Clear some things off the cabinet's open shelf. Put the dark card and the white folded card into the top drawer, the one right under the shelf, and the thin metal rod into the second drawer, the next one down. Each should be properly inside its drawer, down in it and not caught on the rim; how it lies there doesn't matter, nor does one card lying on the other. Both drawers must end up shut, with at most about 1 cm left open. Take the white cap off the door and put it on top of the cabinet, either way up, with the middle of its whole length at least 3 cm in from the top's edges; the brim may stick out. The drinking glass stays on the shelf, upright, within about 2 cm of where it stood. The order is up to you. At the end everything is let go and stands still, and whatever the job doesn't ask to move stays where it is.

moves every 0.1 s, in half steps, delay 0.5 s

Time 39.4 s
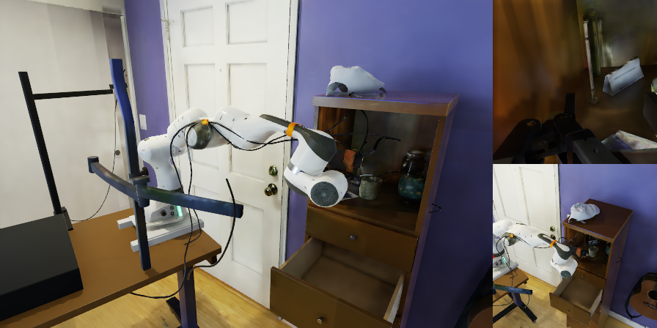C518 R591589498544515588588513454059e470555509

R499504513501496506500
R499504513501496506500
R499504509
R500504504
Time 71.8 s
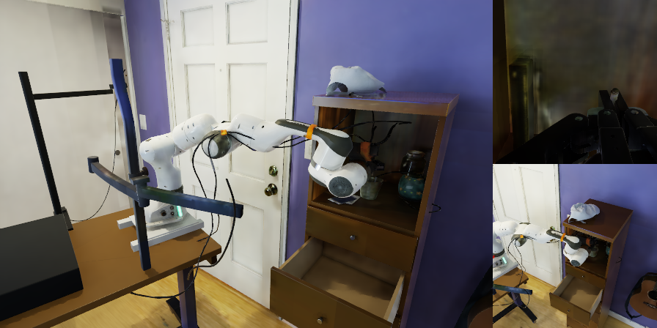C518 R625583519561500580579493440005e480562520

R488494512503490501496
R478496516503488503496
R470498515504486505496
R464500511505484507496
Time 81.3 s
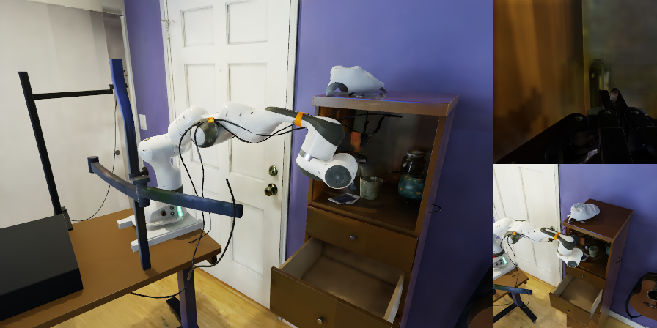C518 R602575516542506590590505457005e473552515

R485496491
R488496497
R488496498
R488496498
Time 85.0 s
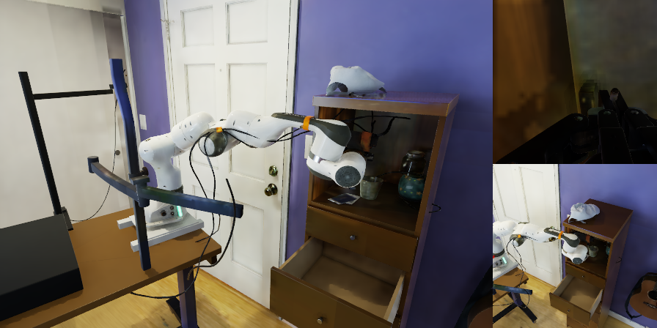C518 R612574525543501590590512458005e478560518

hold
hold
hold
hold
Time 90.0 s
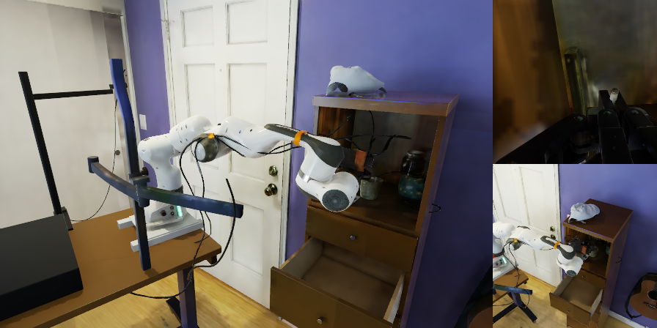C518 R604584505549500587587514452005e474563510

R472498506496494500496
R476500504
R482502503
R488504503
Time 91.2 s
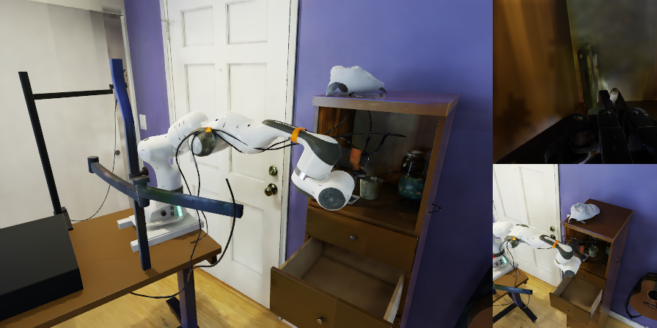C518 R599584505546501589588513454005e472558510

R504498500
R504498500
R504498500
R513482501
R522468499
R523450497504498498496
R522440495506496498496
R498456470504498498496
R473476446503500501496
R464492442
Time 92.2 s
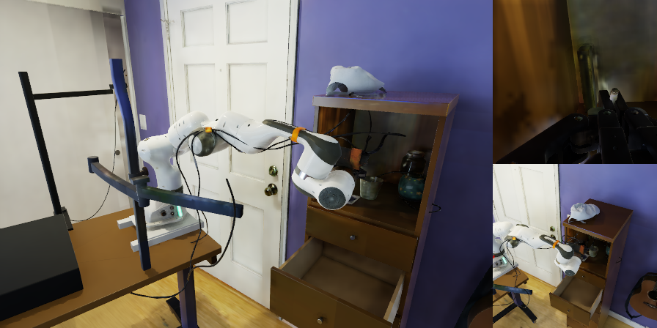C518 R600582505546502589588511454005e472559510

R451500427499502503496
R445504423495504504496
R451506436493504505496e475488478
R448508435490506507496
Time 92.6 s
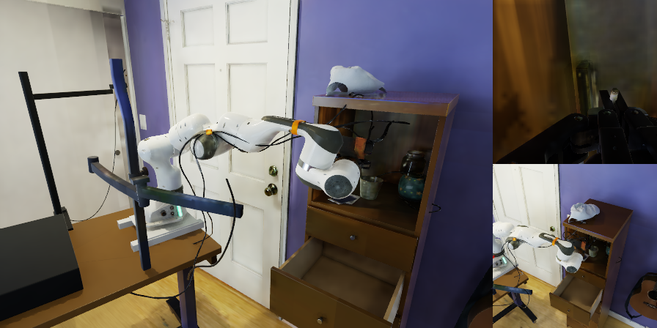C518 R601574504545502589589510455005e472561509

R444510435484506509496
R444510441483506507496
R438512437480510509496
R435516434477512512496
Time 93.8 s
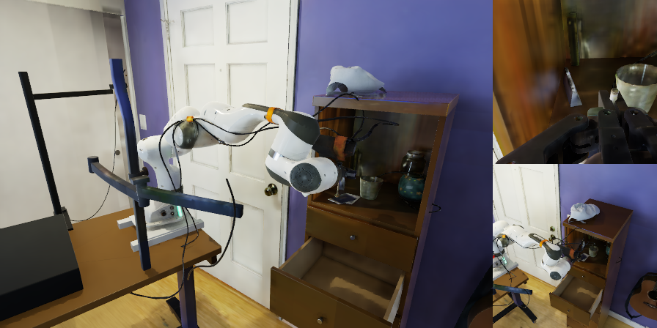C518 R579578472554526580582506443005e461550503

R476518480490512507496
R480514485492510506496
R484514487491510504496
R484514489493508503496
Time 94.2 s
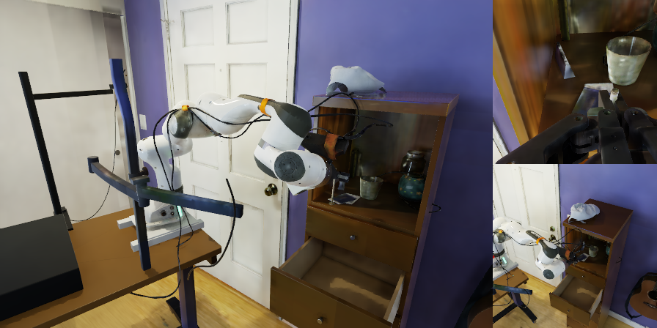C518 R573580466557535575578505438005e458543505

R484514489493508503496
R484514489493508505496
R488512492493506505496
R492508497494506502496
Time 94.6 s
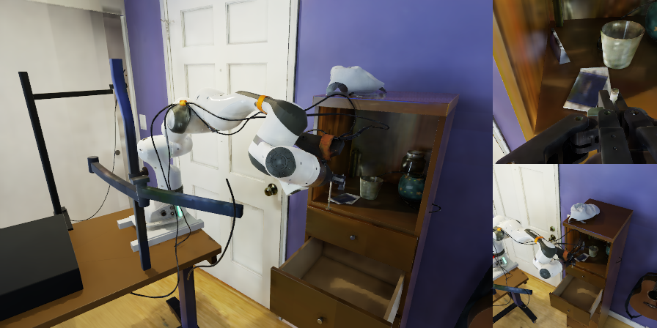C518 R570582463559539571576504435005e457539506

R496506502496504502496
R499508503
R499508503
R498508501
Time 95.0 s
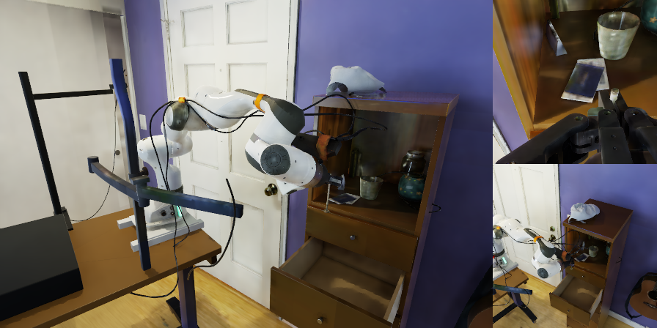C518 R568583461560542569574503433005e456537507

R496506502
R496502502
hold
hold
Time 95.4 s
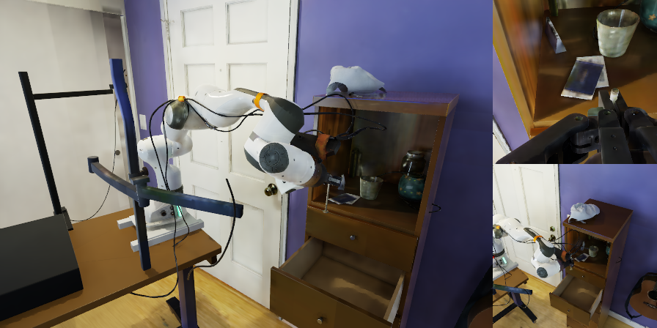C518 R568583460560543568574503433005e456536507

hold
hold
hold
hold
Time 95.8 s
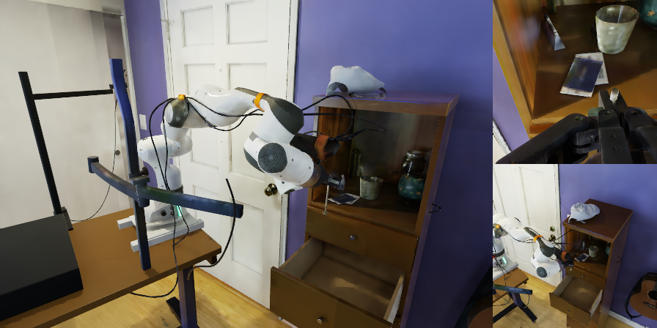C518 R568584461560543567573503432005e455535508

hold
hold
hold
R499532492497506508496
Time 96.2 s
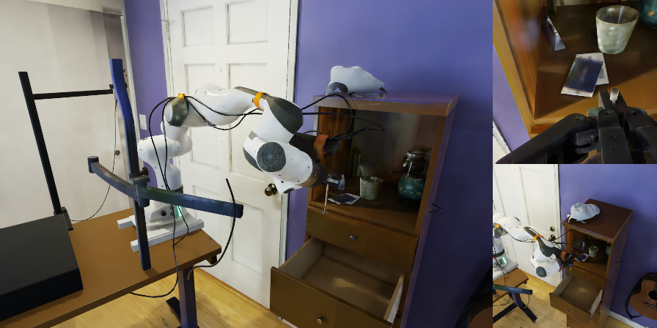C518 R568584461560543567573503432005e455535509

R496562486493512514496
R493584483492516521496
R491592484491518524496
R488592488490520526496
R486588488491520525496
R484586489492522527496
R484586489492522527496
R484586487492522527496
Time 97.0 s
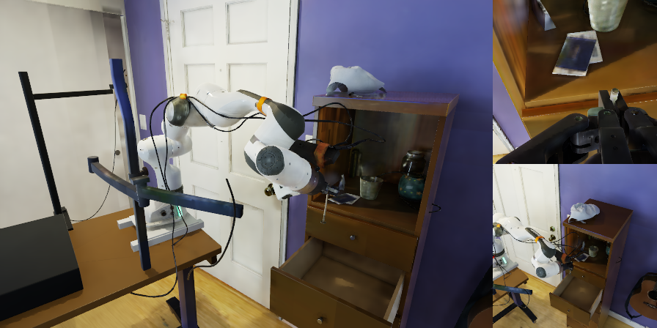C518 R567595457561552560568505427005e457534510

R484586489494524527496
R484588489495524528496
R484588489495524528496
R488592488493522529496
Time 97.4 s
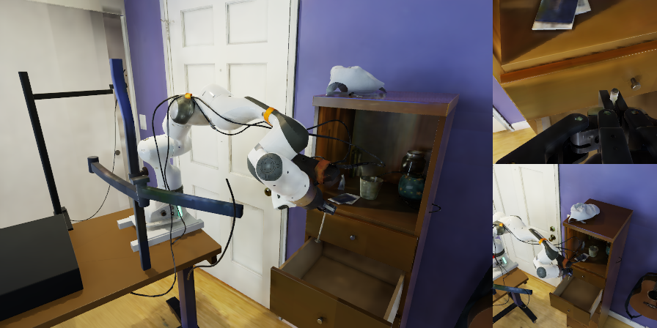C518 R566610454559563550560507421005e459534513

R492596486492522527496
R496600485492522527496
R497604484493522529496
R499606483493522529496
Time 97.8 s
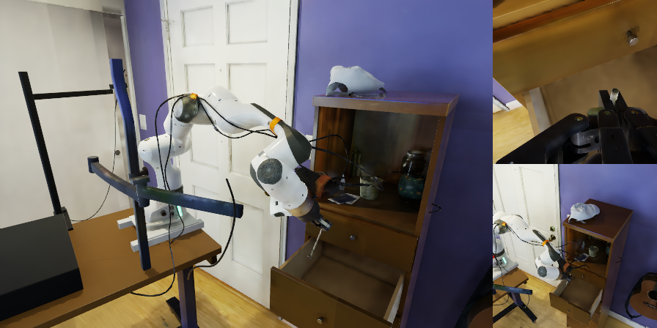C518 R564624451555573540550510414005e462534516

R501606482493522529496
R503606481492522527496
R506606478492522527496
R509604476492522527496
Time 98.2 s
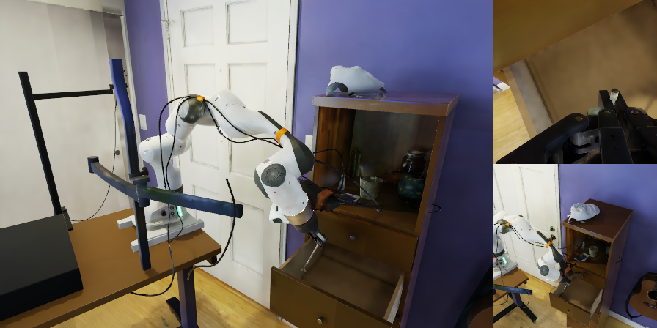C518 R562637449548582531540510409005e466536518

R513606475492522527496
R518608475492522527496
R518602477494520527496
R524596481494518522496
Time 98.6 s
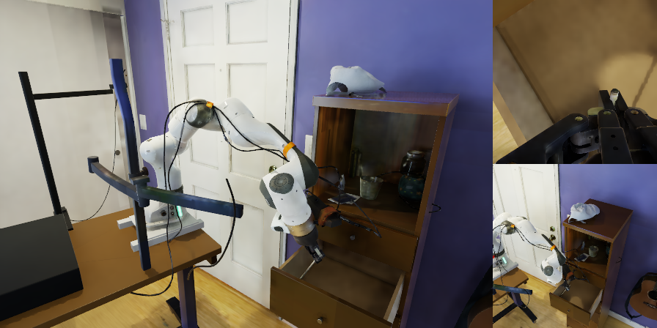C518 R560652447538590522530510405005e471542520

R530590483497516519496
R531582487497514514496
R528582490501512513496
R522582495502508510496
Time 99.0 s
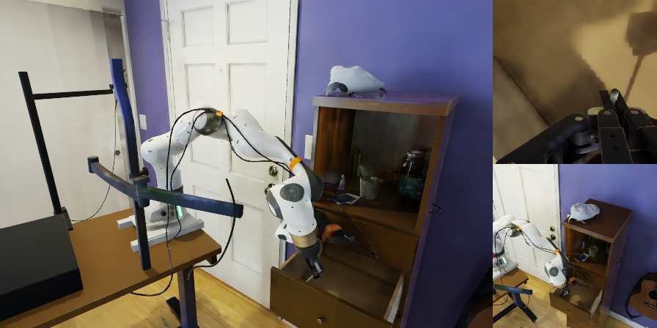C518 R559666445527595514520509402005e476551521

R516582497503506507496
R508566499505504507520
R504550498506504504520
R502534499506504504519
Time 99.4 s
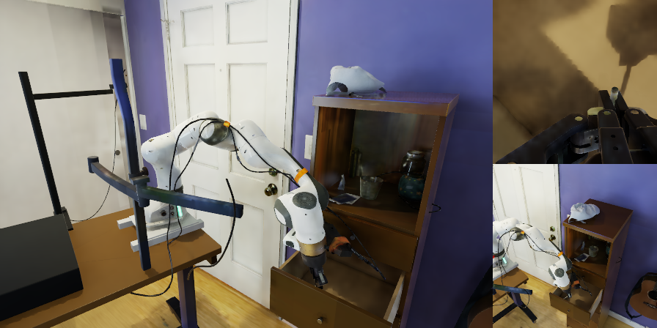C518 R563674443522597510513507401005e480561521

R504522498507504501509
R506514499507504501500
R505512502507504501500
R506512504507502501500
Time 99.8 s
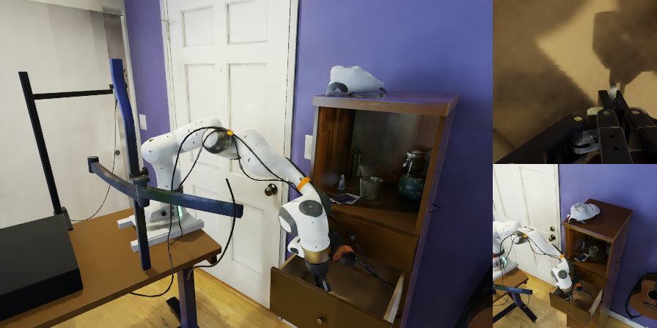C518 R564682443519598508512506401016e481568520

R506508504
R508502503
R508498503
R506496504
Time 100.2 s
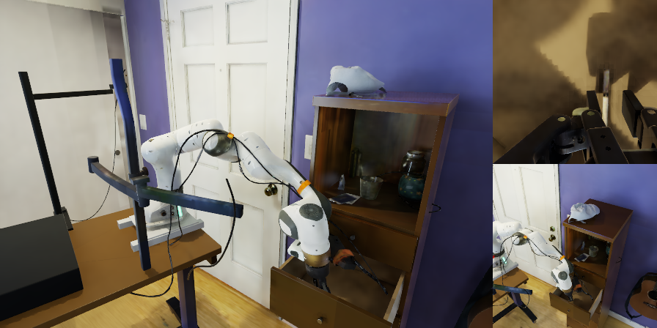C518 R564684442518598509510507401025e481570519

R504474505
R500454504
R497422503
R493396505
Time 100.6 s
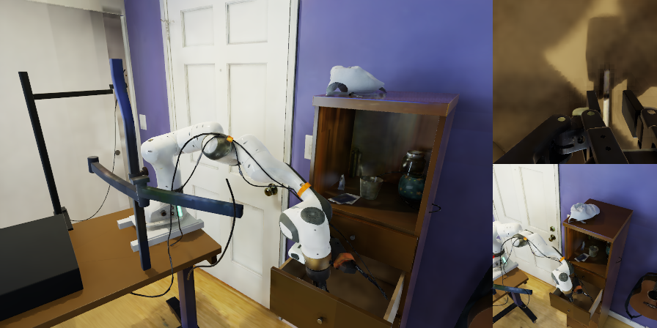C518 R564685442518598511510509401025e481573518

R490378507
R482372510
R478408514
R475446517
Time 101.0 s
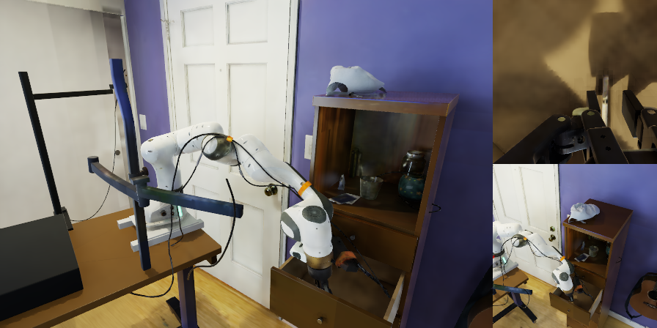C518 R566682442519598510511509401025e480571518

R474480520
R475498517
R476502515
R479500511
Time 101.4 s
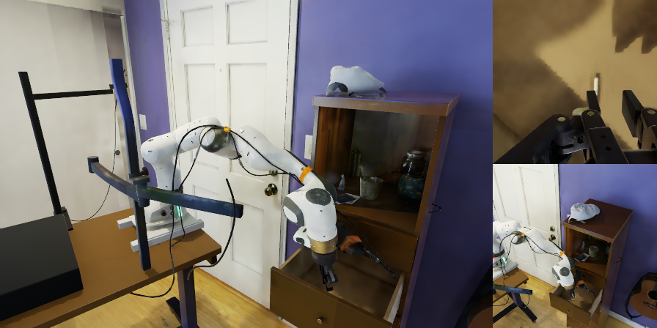C518 R568665440520597511511509401025e479564518

R480502509
R479508502
R482512499
R489514496
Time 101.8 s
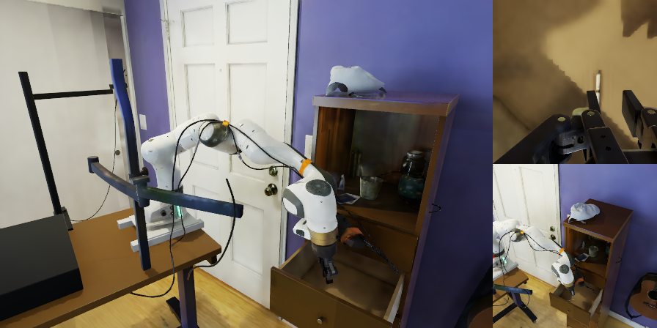C518 R567662442519598511511509401025e479560520

R497510497
R504506498
R508502499
R509500501
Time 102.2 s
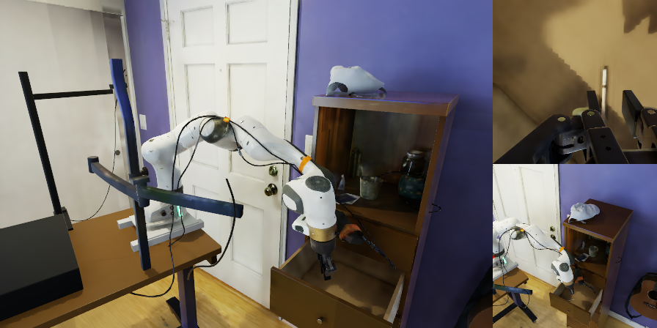C518 R565661443518598511510510401025e479558521

R509500501
R506500499
R506500499
R506500498
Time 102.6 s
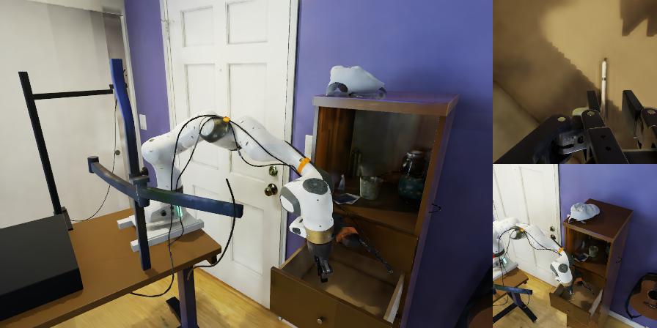C518 R564662443517598511510509401025e479557522

R504500498
R504500498
R504500498
hold
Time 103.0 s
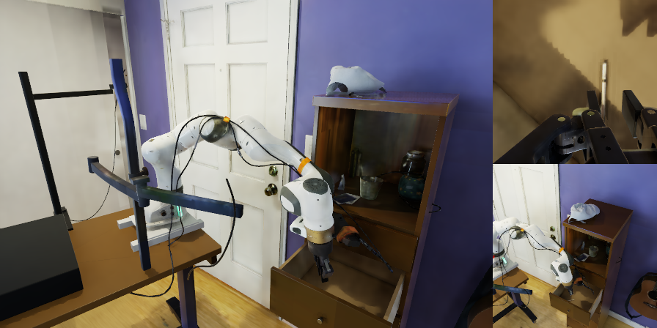C518 R564662443518598511510509401025e479557522

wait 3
R499504498
R499504498
R493478494494492487500
R485454491488482477500
R475430493485474470500
R463412505486470467500
R454404513487468464500
R449404518487466464500
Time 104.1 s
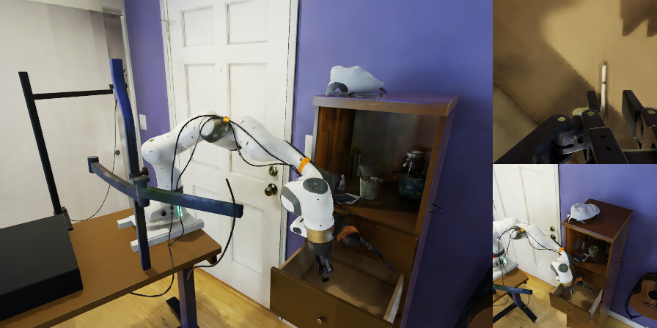C518 R565662442519598510511508401025e479556522

R443416514485466465500
R439428509483466466500
R431448497479468466500
R427462488477468466500
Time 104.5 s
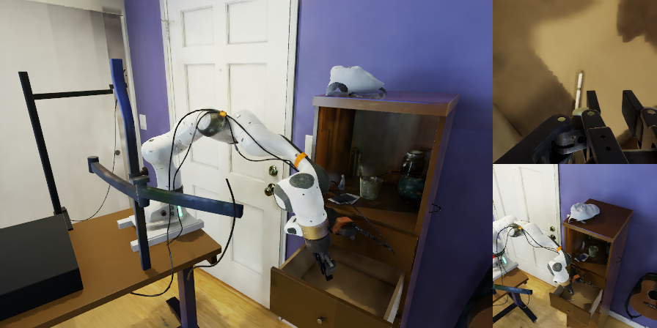C518 R565652437535594504525495403025e476548522

R422478475476468469495
R420490465474468470495
R420496456474468470493
R424500454474468470500
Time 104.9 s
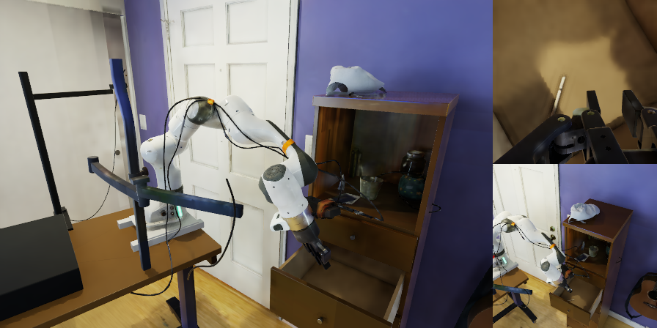C518 R560641433552586503539480410025e468537521

R445500478482476479500
R454508479484476478500
R462518477482472477500
R476546475480468474500
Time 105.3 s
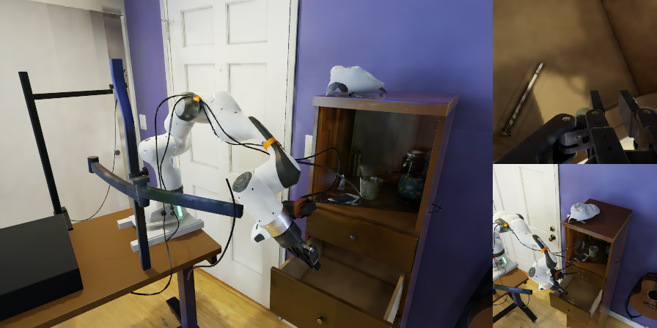C518 R550639424565576501547460421019e460533515

R487572469479466472500
R496568476486474478500
R510580478487476480500
R523584483487476480500
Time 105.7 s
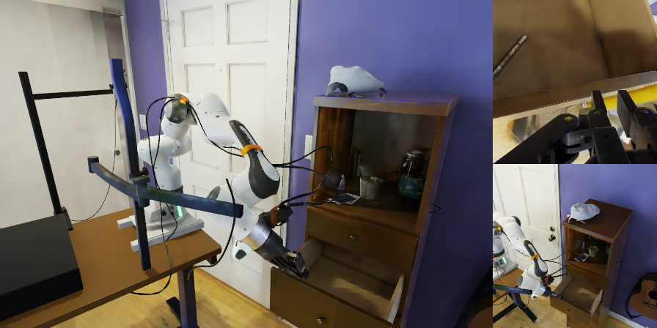C518 R542638417574567501550445433017e454534508

R531584487487476480500
R539580509486476482500
R544576531486478482500
R555552557490482487500
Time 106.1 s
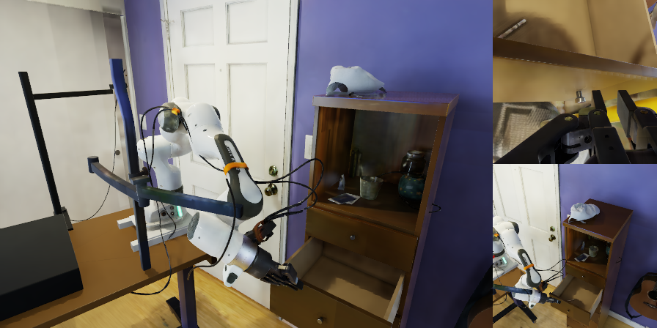C518 R538647412582557506550433446017e451542500

R560530574496486491500
R546512561498490496500
R547504569503488497500
R553504582504484494500
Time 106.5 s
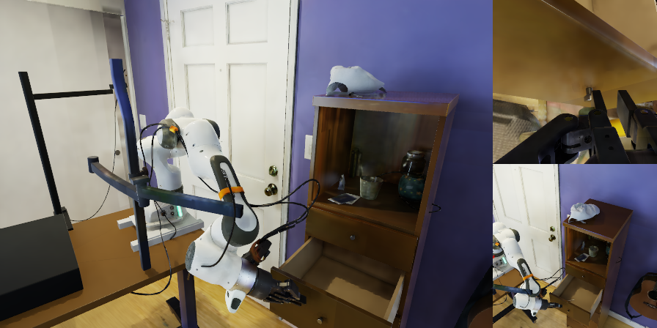C518 R543658412587549511548424457017e452553495

R562506598505480491500
R551508587506484493500
R552508591508482492500
R552508595508480492500
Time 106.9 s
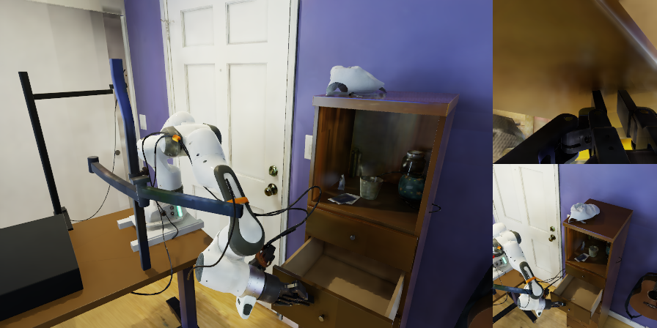C518 R550661418588545514546420461017e453557494

R558508604509478490500
R546510587508482492500
R550510590508482492500
R553512593508480492500
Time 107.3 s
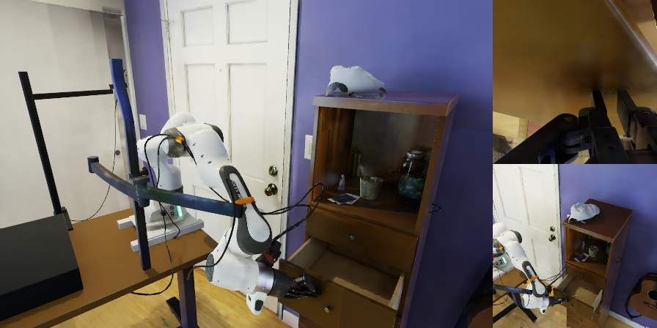C518 R557660427589540520545419463017e455558495

R559510601508476492500
R547512584507480495500
R551512589506478493500
R553512593507476491500
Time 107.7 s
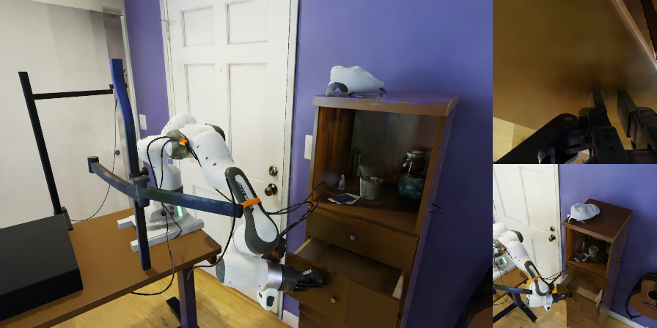C518 R564660436590535527543417464017e457559496

R553512593507476491500
R559514601507474491500
R561514606507474491500
R550514592507478495500
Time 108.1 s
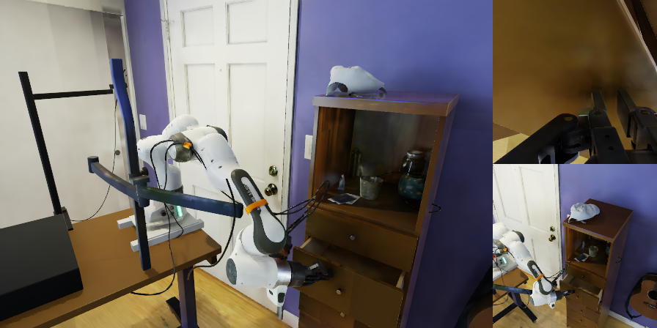C518 R571660445589530534541416465017e459562496

R542516582504482498500
R536516574503486501500
R523516558502488504500
R513516546502490504500
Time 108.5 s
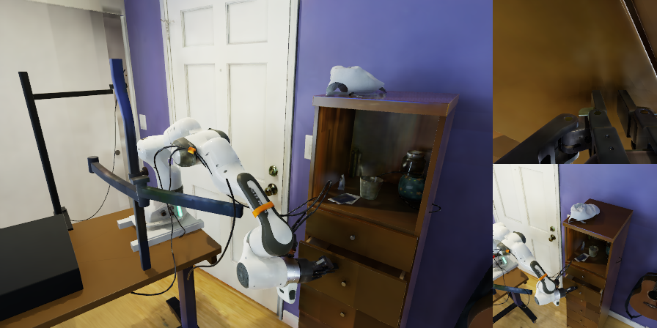C518 R579659455588522542538414466017e462566497

R487508516501492506500
R464500492501492506500
R452496479501492506500
R446462471500500515506
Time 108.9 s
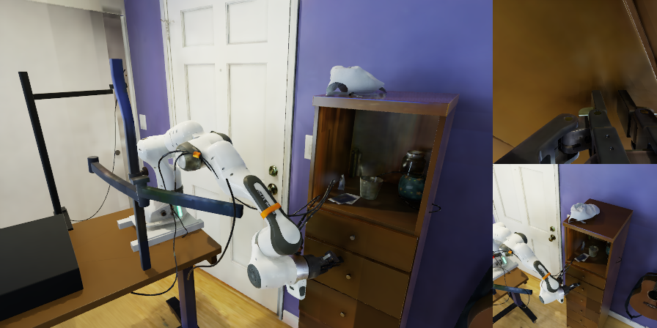C518 R584659462587519546536413467017e464569499

R449430468500510524506
R467392488498520536516
R483368505497528545511
R490356522497534549520
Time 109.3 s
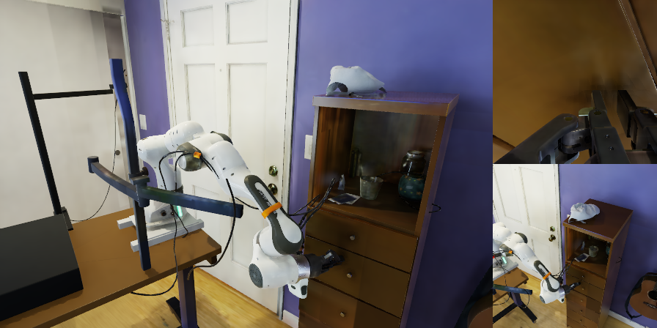C518 R583658460587518546536412467017e463567498

R490356533496538552511
R479406537499528542510
R466458537502518530500
R456504530504508520500
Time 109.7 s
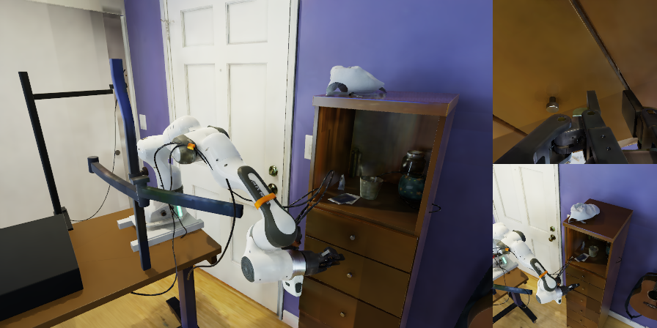C518 R581644450589525537538414465034e461557501

R453534518504504515500
R460538513506502513500
R469528513505502511500
R480514515504500509500
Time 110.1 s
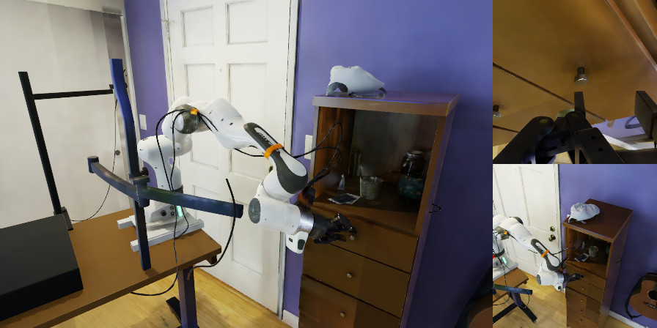C518 R586622451589539523546420462046e460537511

R491502515501500506500
R497494514
R499494509
R499498503
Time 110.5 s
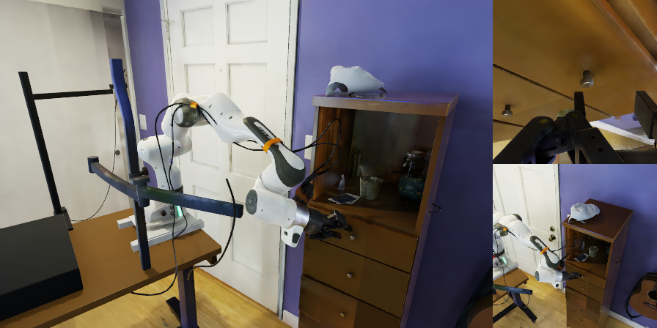C518 R581626452588543522548422460045e459534513

R498502496
R498506494
R500506496
R501504497
